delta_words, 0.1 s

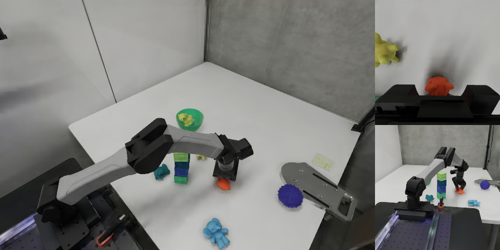R 156 703 402, 19 93 31, 94 -9 -33, 37. Camera 731, 0 69 73, 100 0 0

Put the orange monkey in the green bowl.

R left 22 up 60 away 35 tipaway 1 cw 1 tipright 1 close 37
